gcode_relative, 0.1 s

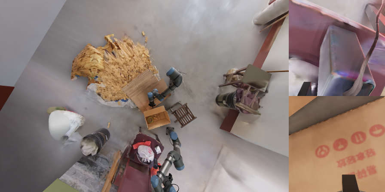R 381 30 196, -26 65 -71, -96 -12 25, 0. L 298 761 576, 30 3 -95, 6 100 6, 72. Camera 536 -86 1701, 0 -4 -100, -100 -8 0

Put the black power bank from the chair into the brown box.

T1 G91 G1 X0.0 Y0.0 Z0.0 A0.0 B0.0 C0.0 S0.5
T2 G91 G1 X2.2 Y0.8 Z-2.2 A1.1 B0.4 C-4.2 S72.3
